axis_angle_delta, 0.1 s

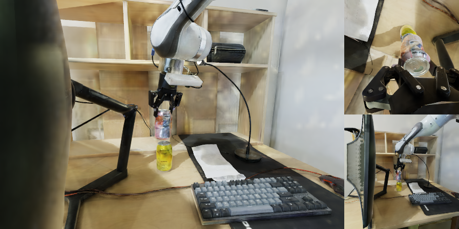R 713 318 241, 24 13 -96, -40 92 3, 65. Camera 129 380 339, 97 -17 -16, -17 -99 0

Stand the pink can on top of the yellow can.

position: 0.2 -0.1 -0.2; rotation: -0.92 0.40 0.04 2.1; gripper: 6.5
